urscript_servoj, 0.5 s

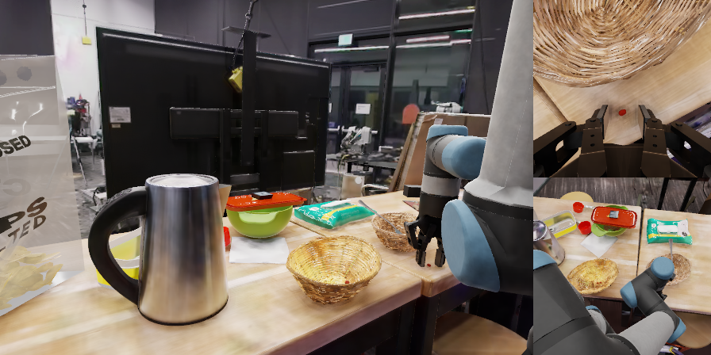R joints -228 -94 149 -145 -90 -13, 298 -128 21, 0 0 -100, -57 -82 0, 34. Camera -40 606 324, 79 -59 -18, -60 -80 3
servoj([-3.9762, -1.6456, 2.6023, -2.5300, -1.5718, -0.2255])
rq_move(153)

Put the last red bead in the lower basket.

servoj([-3.9789, -1.6398, 2.6026, -2.5372, -1.5714, -0.2287])
rq_move(255)
